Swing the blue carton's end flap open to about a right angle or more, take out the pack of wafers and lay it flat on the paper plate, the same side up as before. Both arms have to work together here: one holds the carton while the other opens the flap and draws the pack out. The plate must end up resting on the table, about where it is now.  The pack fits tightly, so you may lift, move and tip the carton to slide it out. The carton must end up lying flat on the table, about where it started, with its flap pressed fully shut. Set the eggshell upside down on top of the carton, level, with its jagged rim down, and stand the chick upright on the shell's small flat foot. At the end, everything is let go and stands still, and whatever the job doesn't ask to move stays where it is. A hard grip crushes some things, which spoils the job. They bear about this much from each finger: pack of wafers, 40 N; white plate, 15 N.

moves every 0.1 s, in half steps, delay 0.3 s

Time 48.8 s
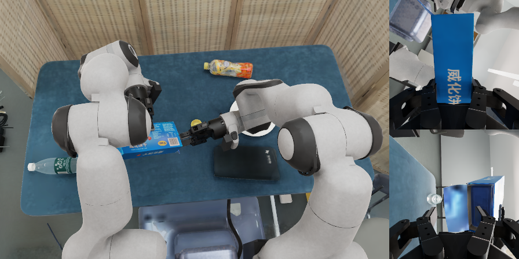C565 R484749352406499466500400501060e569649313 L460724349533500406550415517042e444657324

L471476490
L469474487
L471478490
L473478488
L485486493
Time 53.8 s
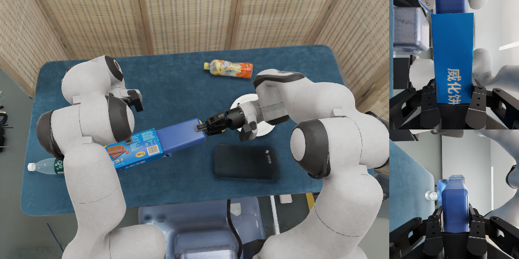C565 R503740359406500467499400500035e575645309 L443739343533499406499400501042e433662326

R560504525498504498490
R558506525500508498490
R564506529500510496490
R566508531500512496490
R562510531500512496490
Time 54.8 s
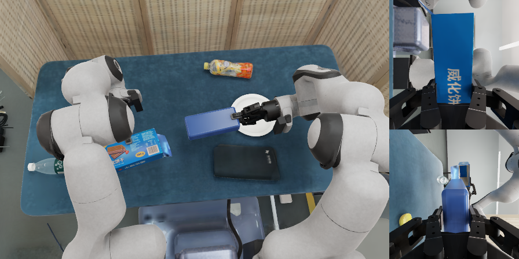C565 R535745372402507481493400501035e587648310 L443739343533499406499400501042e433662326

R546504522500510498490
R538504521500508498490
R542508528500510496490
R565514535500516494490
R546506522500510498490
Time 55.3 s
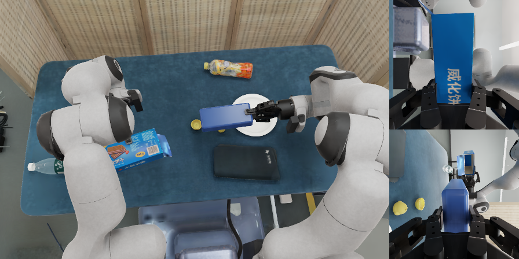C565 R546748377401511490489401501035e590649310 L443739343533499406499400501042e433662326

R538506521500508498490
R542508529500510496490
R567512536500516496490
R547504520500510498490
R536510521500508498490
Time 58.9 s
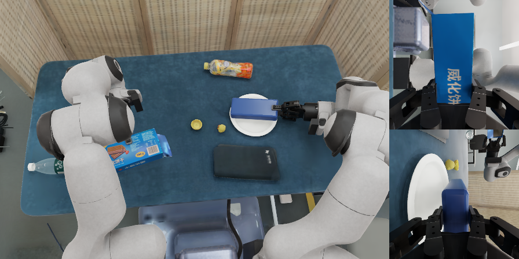C565 R578770394404521517480402504044e602664317 L443739343533499406499400501042e433662326

R504516500495500482512
R512518495496498478500
R521514492498498480500
R541508487499500490500
R549498486
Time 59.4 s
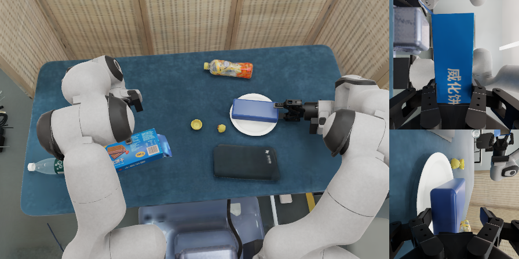C565 R579772394406531516470405506075e601662316 L443739343533499406499400501042e433662326

R531452490501498510500
R510412497503498518500
R469402491500488520500
R445424479499480516500
R430464470497474512500
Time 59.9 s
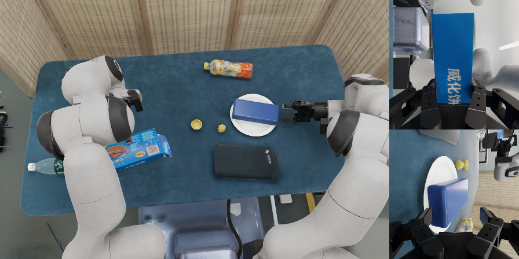C565 R587764392405528516473404505075e602660314 L443739343533499406499400501042e433662326

R434484473497474508500
R446488476500476506500
R444490477500480506500
R440494475500484506500
R434496471498484506500
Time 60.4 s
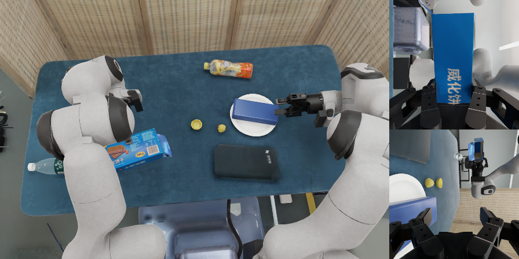C565 R571751386402517496483401502075e599656313 L443739343533499406499400501042e433662326

R457496480500490502500
R459496481500494500500
R450498476500496502500
R428502468500494504500
R449506484
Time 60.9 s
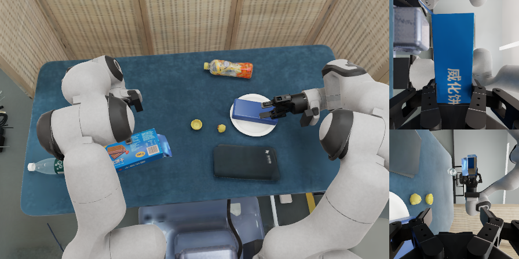C565 R558749381402513485487401501075e595655314 L443739343533499406499400501042e433662326

R459500485500498500500
R454496478500498502500
R430498470500496504500
R447506482
R457502484502498500500
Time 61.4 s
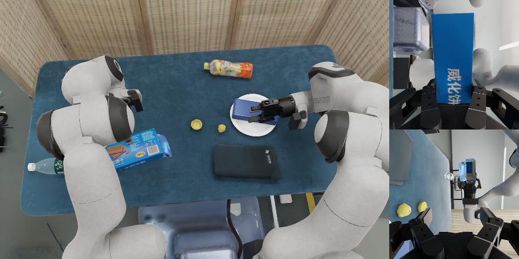C565 R544748375402509481490400501075e590652312 L443739343533499406499400501042e433662326

R454498478502498502500
R430498470500494504500
R449504482
R459502487
R453498480500498502500
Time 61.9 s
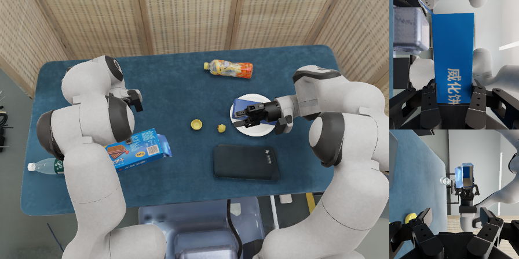C565 R529747369403507477493400500075e586649311 L443739343533499406499400501042e433662326

R428498468500496504500
R447504482
R459502485502498500500
R455498480500496502500
R430498470500494504500
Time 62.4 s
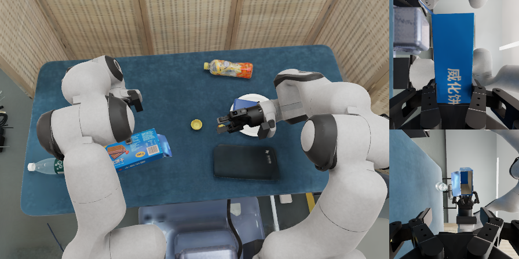C565 R514747364404505474495400501075e581647311 L443739343533499406499400501042e433662326

R447504482
R459502485
R455498480500498502500
R430500468500496504500
R447504480
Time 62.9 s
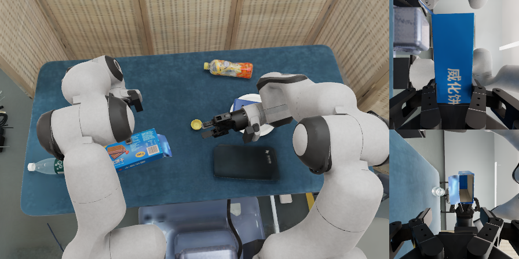C565 R503746360404503471497400500075e576647311 L443739343533499406499400501042e433662326

R457504486500498500500
R455500482500498502500
R432500474500496502500
R426506472
R436504477502498500500
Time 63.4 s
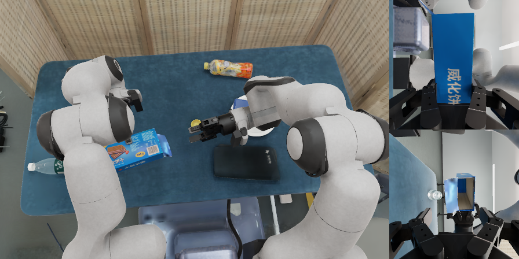C565 R489745354405500468500400501075e572647311 L443739343533499406499400501042e433662326

R463502487
R461504485
R453504484
R461486485
R483468493
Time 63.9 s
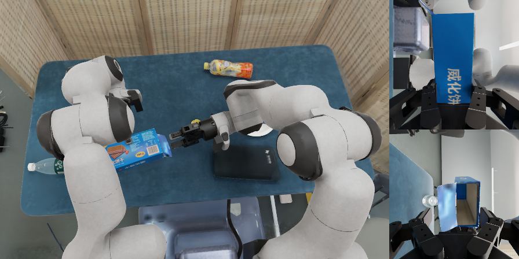C565 R474745348406499466500400500075e567645309 L443739343533499406499400501042e433662326

R515454507
R522452506
R510454499
R504456496
R491460493
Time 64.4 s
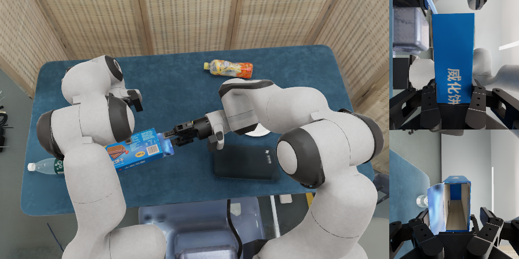C565 R471737348406500466500400500075e565642305 L443738343533499406499400501042e433662326

R479466492
R475484490
R479496490
R487500493
R487500493
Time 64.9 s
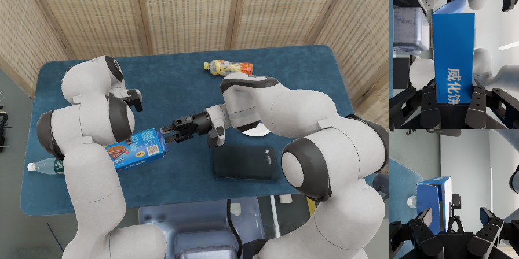C565 R469728347406500466500400500075e565638299 L443739343533499406499400500042e433662326

R483500493
R483500493
R488498495
R492498497
hold
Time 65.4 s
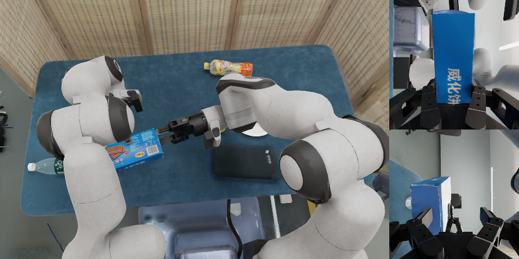C565 R466728346406500466500400500075e564637299 L442739343533499406499400501042e433662326

hold
hold
hold
hold
hold
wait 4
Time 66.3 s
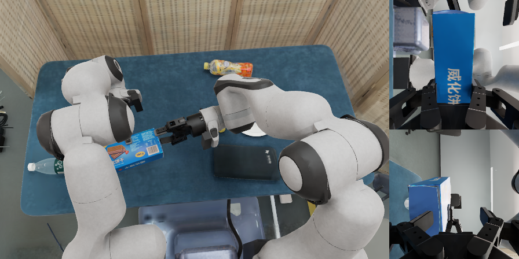C565 R465728345406500466500400500075e564637298 L443739343533499406499400501042e433662326

R527502508504498494493
R555504519511496489493
R567514534520492480500
R561524539524490476500
R541534539526488474500 L509508493504498502490
R537536539526488474500 L521518490508498503490
R539538539526488472500 L538528481514496505490
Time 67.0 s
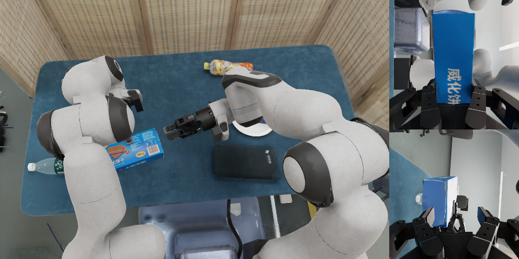C565 R476730351408516463489402486067e566636296 L443739343534499406499400501042e434661325

R541538541526490472500 L546532478515496507490
R541536541524490474500 L548536476515494507490
R541536541524490474500 L546536476514494505490
R543536542526488474500 L544538478514494505490
R541536541526490472500 L546536478515494507490
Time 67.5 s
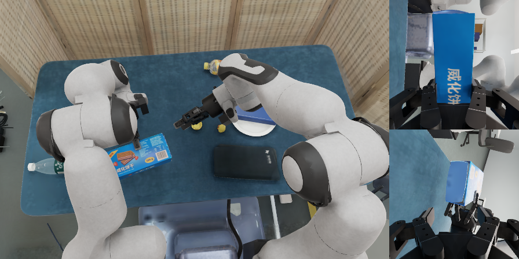C565 R485739362419546462469413461067e565636297 L452746340536511407504401490042e437656322

R541536541526490474500 L546534478515494507490
R541536543526490474500 L546534478515494507490
R543536544526490474500 L546536478516496505490
R543536544526490472500 L546536478516496505490
R541536541526490472500 L546536478515494507490
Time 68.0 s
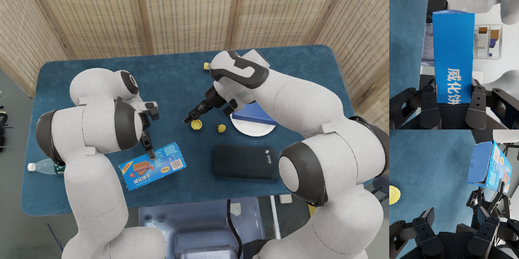C565 R495748373436571469456434438067e563636297 L463755335540525412511403477042e441649317

R541538541526490472500 L544540478515494507490
R527550532524490474500 L536544481512496505490
R514556519522492476500 L527544486508498503490
R505544508515496483500 L514532495506498500490
R504532504511498489500 L506524498
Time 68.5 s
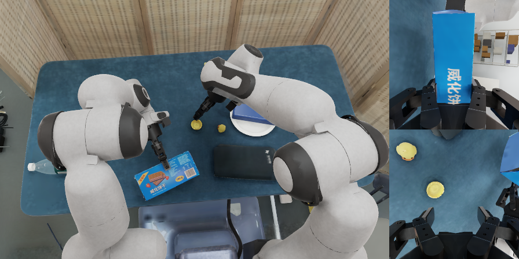C565 R504757384458589484451462421067e561637298 L474766329541539417517408465042e445645313

R506526504509496491500 L502518500
R504530504509496491500 L500520498
R498526500507498493500 L502518500
R504516502506500495500 L502510502
R506514502506500495500 L502508502
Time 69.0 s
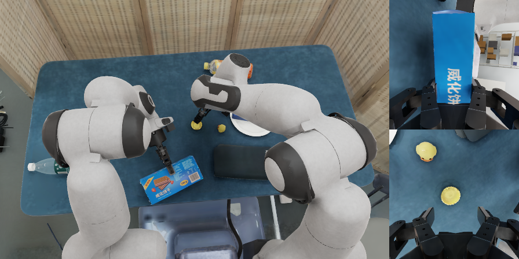C565 R503767384468594492452476416067e557639300 L476773328542541419517409463042e446646314

R504516502504500494500 L500510500
R502518500504498494500 L500512500
R502514504504498494500 L502512500
R504510502 L502506502
R504504502 L502502500
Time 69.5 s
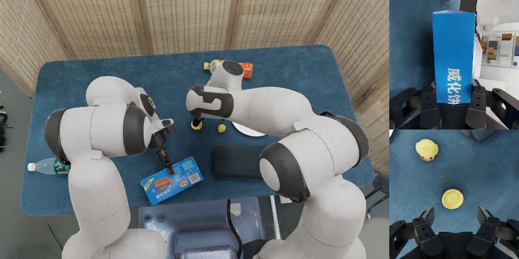C565 R502771384472596496452482414067e555640301 L476775328542541419517409463042e446648316

R508500503
R508500503
R506500500
R506500500
R504500500
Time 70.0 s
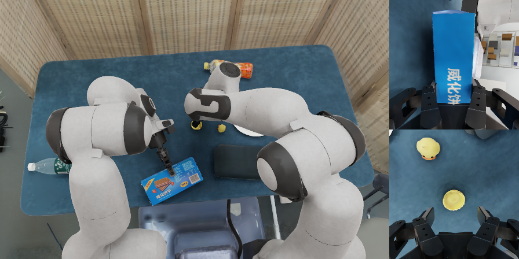C565 R502772385473596497452484414067e554641301 L476776329542541419517409463042e446648317

hold
hold
hold
R494516500503500484500 L500500500500500502540
R488532499505500468500 L500500500500500502540
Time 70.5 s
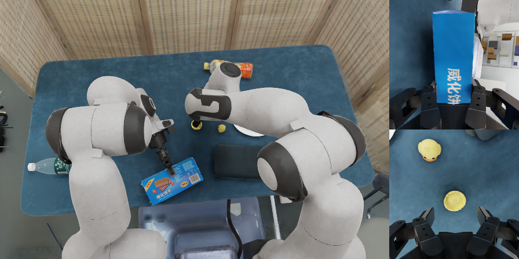C565 R502772385473596497452484414067e553642301 L476776329542541419517409463042e446648317

R480544498505500460500 L500500500500500500540
R482544503505502464500 L498502500500500500536
R501544508502502478500 L493502511500500500527
R501544508501500492500 L488502523500500500518
R504528504 L483500531500500500509
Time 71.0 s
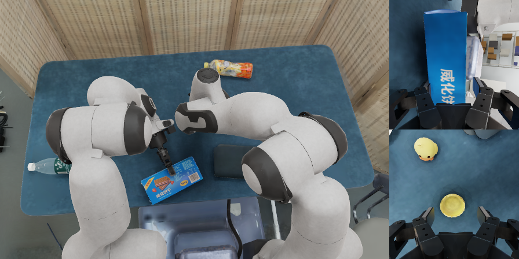C565 R499780383497600500450498413067e546645302 L476776328541541419517409463067e446649317

R502508504 L484498529
R498494502 L484494527
L486490525
L488490519
L491490513
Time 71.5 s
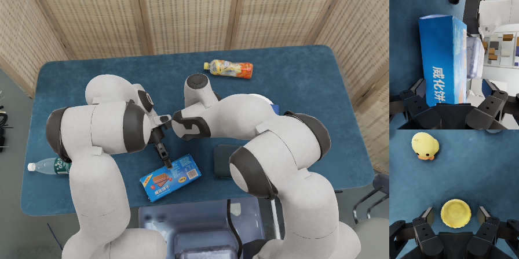C565 R500785385500600501450501414067e541649304 L473776335542542419518409462085e445650318

L493490509
L493490511
L493488511
L493488509
L493488509
